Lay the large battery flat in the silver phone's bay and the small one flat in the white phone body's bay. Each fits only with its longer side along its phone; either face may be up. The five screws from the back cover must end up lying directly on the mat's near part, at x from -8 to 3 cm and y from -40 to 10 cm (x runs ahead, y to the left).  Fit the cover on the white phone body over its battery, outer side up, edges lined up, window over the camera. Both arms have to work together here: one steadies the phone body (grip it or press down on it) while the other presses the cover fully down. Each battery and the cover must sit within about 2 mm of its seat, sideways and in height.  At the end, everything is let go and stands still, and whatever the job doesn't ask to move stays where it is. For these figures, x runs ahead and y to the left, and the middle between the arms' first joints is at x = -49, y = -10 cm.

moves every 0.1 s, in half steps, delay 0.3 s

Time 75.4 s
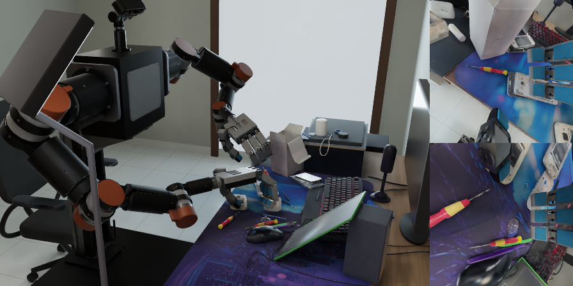C520 R528682587522597489405524519058e423641519 L531667654537590524576486436057e519615765

R501500504
R501498504
R501498504
R500488500
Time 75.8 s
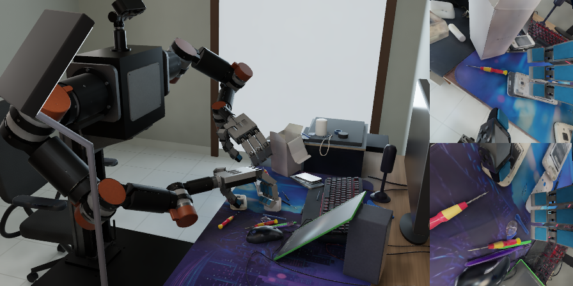C520 R529682589522597489405524519058e423641520 L531667654537590524576486436057e519615765

R499478496
R499486498
hold
hold
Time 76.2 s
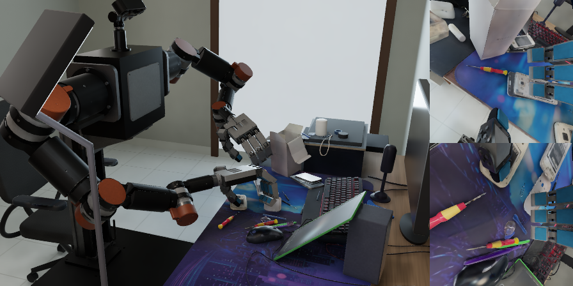C520 R529680589522597489405524519058e423641520 L531667654537590524576486436057e519615765

hold
R501500504501498502500e506496500
R502498516501496504500e515488501
R504494528503496503500e525480504
R505494537506494504500e532472507
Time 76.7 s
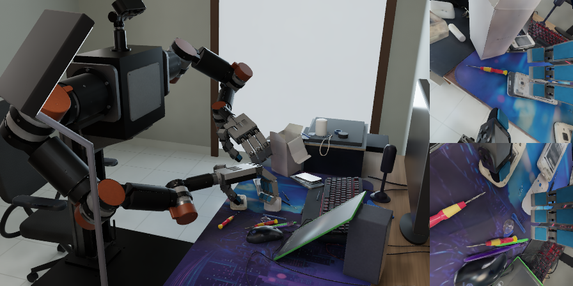C520 R529679589521597490404523518058e424640519 L531667654537590524576486436057e519615765

R507498538505494507500e539464509
R510500533503496509500e543458512
R515504522501496508500e543454512
R521506511498500507500e543450514
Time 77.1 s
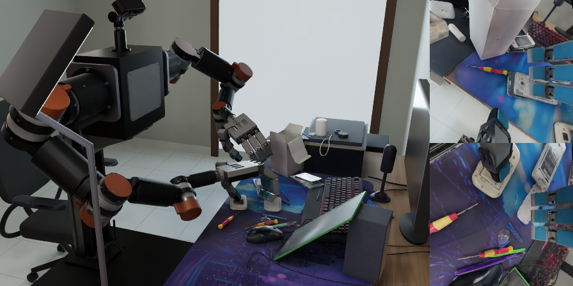C520 R530679597517598495403518516058e430634521 L531667654537590524576486436057e519615765

R528504496498504505500e540450515
R532502484498504505500e535452513
R537498472495508504500e530454512
R539492467496510499500e526458514
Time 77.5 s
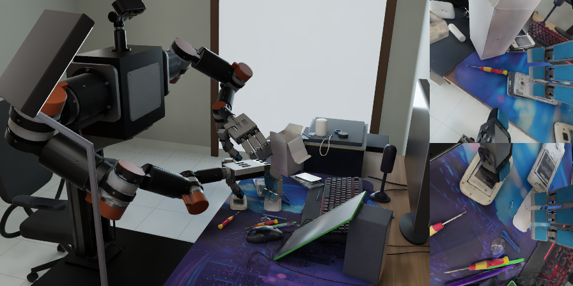C520 R534680599510599496402511516058e439624524 L531667654537590524576486436057e519615765

R535490468497508497500e519466512
R528492473497506499500e513476508
R519494482e508486505
R506496494e503494503
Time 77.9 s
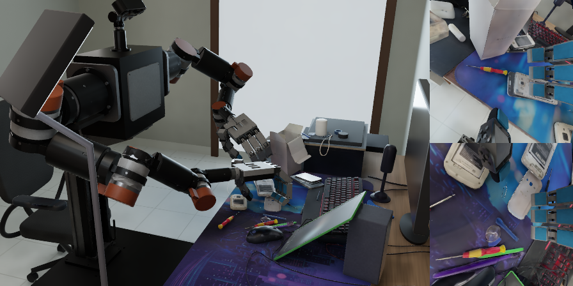C520 R542679593509599493403510523058e444616526 L531667654537590524576486436057e519615765

hold
hold
hold
hold
